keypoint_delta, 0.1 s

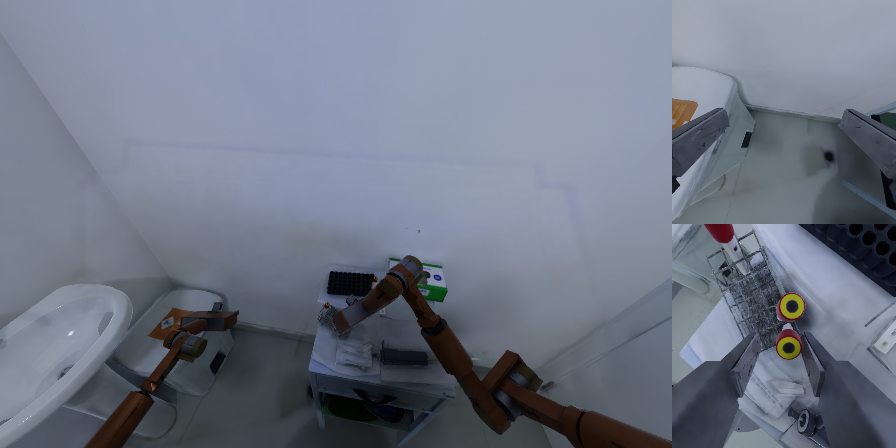R 50 637 347, -23 94 26, 84 6 54, 30. L -449 824 477, 2 72 70, 100 -1 -2, 84. Base. Camera 714, 0 61 79, 100 0 0

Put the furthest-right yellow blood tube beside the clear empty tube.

R500499501496500498504501503 L500500500500500500500500500 B500500500
